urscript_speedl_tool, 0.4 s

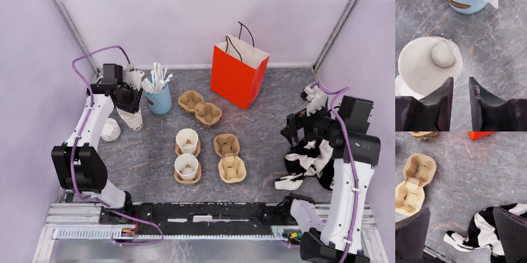R 282 650 387, -40 56 72, 87 -1 49, 85. L -273 776 553, 18 83 53, 91 6 -41, 20. Camera 953, -3 87 49, 100 3 0

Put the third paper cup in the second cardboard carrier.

speedl(in_tool([0.000, 0.000, 0.000, 0.00, 0.00, 0.00]), a=5) # right
rq_move(0) # right
speedl(in_tool([0.001, 0.000, 0.000, 0.00, -0.01, 0.00]), a=5) # left
rq_move(196) # left
